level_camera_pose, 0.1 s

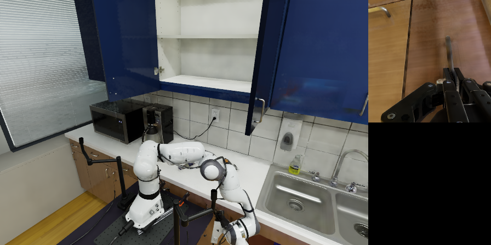R 209 1071 977, -32 14 94, 11 -98 18, 9. Camera 1138, 0 39 92, 100 0 0
R552768494468514594511402518009

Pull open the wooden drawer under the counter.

R550768490468513594511402517000
